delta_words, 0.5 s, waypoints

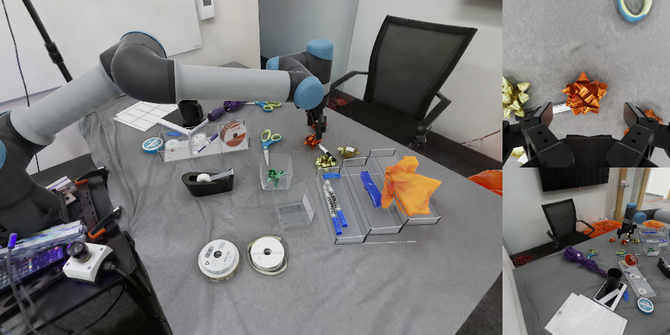R 193 552 784, 4 100 2, -15 -1 99, 83. Camera 613, -4 67 74, 100 6 0

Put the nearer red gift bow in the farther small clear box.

R down 15 near 4 tipnear 1 ccw 10 close 7
